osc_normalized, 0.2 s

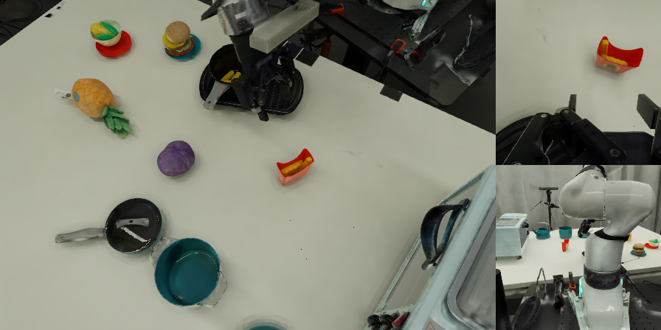R 578 73 124, 3 54 -84, 99 8 9, 72. Camera 890 335 665, -30 -34 -89, -74 68 -1

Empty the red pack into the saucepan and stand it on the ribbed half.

[0.030, 0.110, -0.076, 0.096, 0.033, -0.126, -0.84]
